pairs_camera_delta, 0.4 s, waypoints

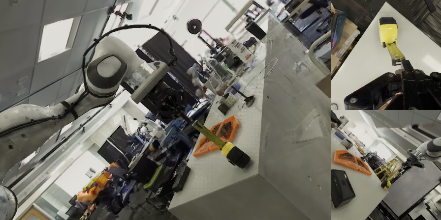R 70 31 649, 73 67 9, -68 73 7, 0. Camera 345, -75 -65 -7

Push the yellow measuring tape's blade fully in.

position x=+47 y=+28 z=+4 rotation rx=-1.1 ry=+0.5 rz=-1.5 grip=+1
